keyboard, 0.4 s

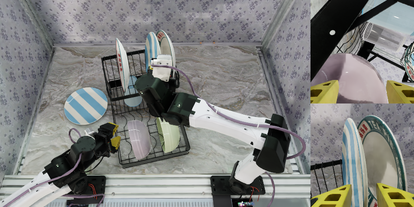R 12 608 500, 4 20 98, 100 2 -5, 25. L -155 826 360, 53 38 76, -6 -88 48, 49. Camera 947, -1 86 51, 100 1 0

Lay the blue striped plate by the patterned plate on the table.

R> f1 L> d1 r5 w1 i1 l1 z2
